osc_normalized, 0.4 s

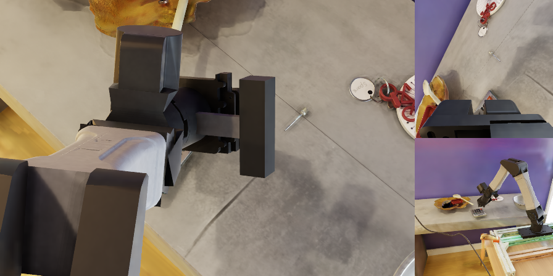R 428 253 47, 72 1 -70, -59 -52 -62, 0. Camera 157 -3 763, 31 26 -91, 64 -77 0

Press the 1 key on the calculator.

[-0.018, -0.020, -0.067, -0.032, 0.034, -0.004, 1.00]
